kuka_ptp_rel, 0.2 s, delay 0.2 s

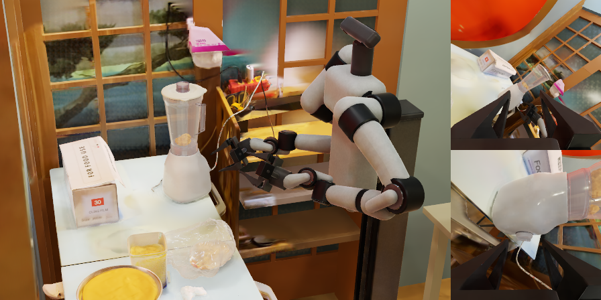R joints 59 9 35 -149 -51 1 -31, 301 -374 106, 84 -26 -47, 34 -42 84, 61. L joints -6 68 -70 -141 67 -34 -8, 314 -24 273, 67 -72 17, -52 -29 80, 55. Camera 890 1701 1203, -26 -86 -44, -96 28 0

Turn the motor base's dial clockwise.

R: PTP_REL {A1 0.00, A2 0.31, A3 0.17, A4 -0.03, A5 0.17, A6 0.10, A7 -0.19}
R: GRIP(63.0)
L: GRIP(54.9)
